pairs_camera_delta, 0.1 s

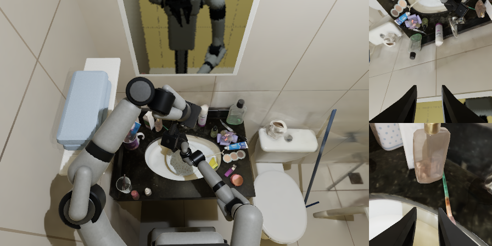R -82 70 1288, -61 -36 70, 74 -58 34, 24. L 9 -24 759, 21 10 97, -90 -36 23, 28. Camera 1196, 1 -49 -87

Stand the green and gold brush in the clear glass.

R: position x=+1 y=-14 z=+15 rotation rx=+1.5 ry=+1.4 rz=-0.7 grip=+1 | L: position x=+0 y=+0 z=+0 rotation rx=+0.0 ry=-0.1 rz=+0.0 grip=+2
